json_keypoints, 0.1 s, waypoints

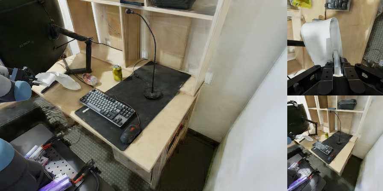R 291 356 184, 68 17 -71, -69 -17 -71, 12. Camera 105 -479 649, 62 43 -66, 58 -81 1
{"arm": {"points": [208.3, 335.2, 268.8, 301.4, 358.6, 195.0, 279.6, 353.1, 172.6]}}

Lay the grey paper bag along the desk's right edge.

{"arm": {"points": [207.8, 274.9, 327.1, 298.3, 291.6, 249.5, 284.3, 289.0, 235.2]}}
